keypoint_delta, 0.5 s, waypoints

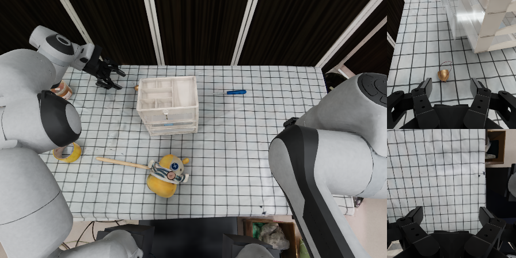R 259 568 153, -1 100 -1, -9 -1 -100, 85. L -319 792 547, 69 72 -8, -12 1 -99, 60. Camera 885, 1 93 37, 100 -1 0

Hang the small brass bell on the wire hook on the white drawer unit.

L500559477555460549506462556
